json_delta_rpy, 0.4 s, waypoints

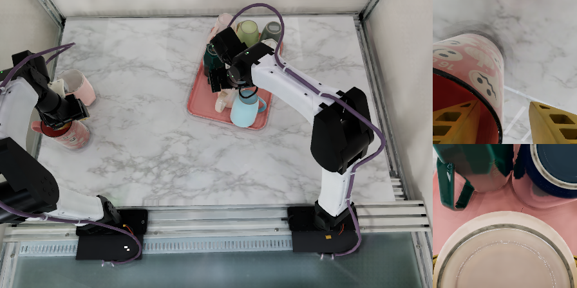R 407 -51 97, 40 7 -91, 18 -98 0, 84. L 283 410 99, 9 4 -100, 42 -91 0, 37. Camera -34 7 810, 32 -1 -95, -2 -100 0

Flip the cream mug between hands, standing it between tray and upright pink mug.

{"right": {"position": {"x": -1.0, "y": -0.2, "z": 2.6}, "rotation": {"roll": 0.0, "pitch": 0.1, "yaw": -0.5}, "grip": 0.47}, "left": {"position": {"x": 1.7, "y": -21.0, "z": 67.5}, "rotation": {"roll": -6.2, "pitch": -1.2, "yaw": 0.3}, "grip": 0.41}}
